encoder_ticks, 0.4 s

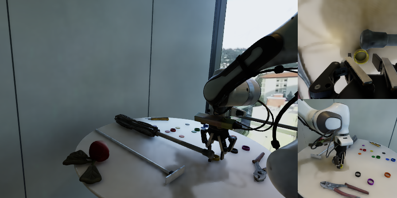R joints -24 -31 -5 -161 -4 130 61, 299 -162 19, -1 1 -100, 100 5 -1, 51. Camera 18 470 347, 74 -66 -16, -66 -75 4
1771,1697,1996,212,2003,3531,2737,51

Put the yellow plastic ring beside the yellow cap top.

1768,1703,2001,205,1998,3552,2742,76
